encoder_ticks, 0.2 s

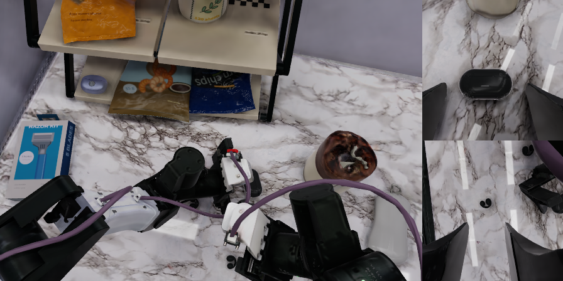R joints 34 83 66 -44 -33 -44, 229 -59 150, 1 69 -72, 100 -5 -3, 46. L joints -33 122 55 47 29 9, 385 -34 28, 42 -85 -31, -89 -45 1, 99. Camera 156 -5 777, 38 10 -92, 25 -97 0
2435,2989,2795,1546,1668,1547,46,1672,3431,2668,2586,2379,2147,99

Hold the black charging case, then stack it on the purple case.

2435,2989,2795,1546,1668,1547,46,1669,3457,2687,2607,2377,2144,100
